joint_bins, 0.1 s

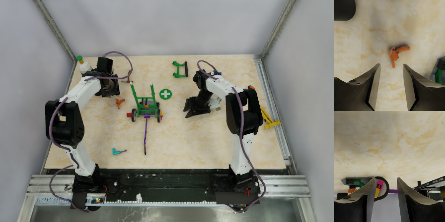R joints 19 116 85 -61 -16 95, 331 -112 53, -13 27 -95, -97 -22 7, 34. L joints -8 106 82 -37 -8 -15, 428 265 92, 48 8 -87, 17 -99 0, 38. Camera -158 -46 946, 49 4 -87, 1 -100 -4

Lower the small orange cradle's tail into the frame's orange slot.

128 128 128 128 128 128 99 129 134 139 118 133 140 111
